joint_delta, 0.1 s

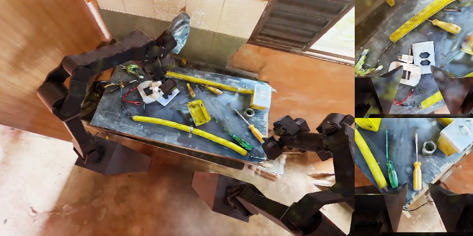R joints -31 87 58 -57 -23 -80, 263 -377 73, 26 30 -92, 77 -64 0, 46. L joints -27 112 94 -62 -2 6, 367 118 89, 16 -4 -99, -54 -84 -5, 60. Camera 37 -59 645, 32 10 -94, 28 -96 0

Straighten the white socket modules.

R500500500500500500499 L552510530398517598498
